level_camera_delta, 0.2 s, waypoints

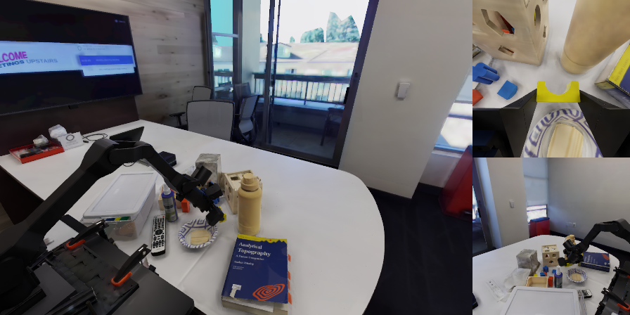R -77 577 676, 54 80 27, 46 0 -89, 56. Camera 648, 0 43 90, 100 1 0

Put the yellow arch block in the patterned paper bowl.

R488501490500500500492
